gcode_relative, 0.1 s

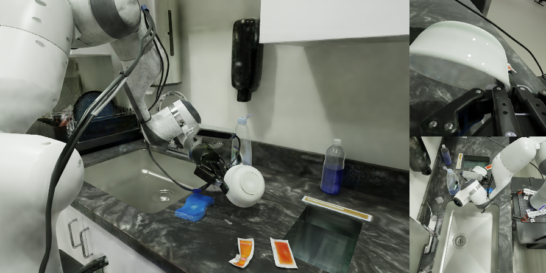R 432 -138 94, -50 -81 -31, -86 44 26, 9. Camera -113 -431 422, 80 53 -28, 55 -84 -1

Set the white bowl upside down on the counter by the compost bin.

G91 G1 X-2.2 Y-6.0 Z-4.9 A0.1 B0.7 C-0.1 S0.0
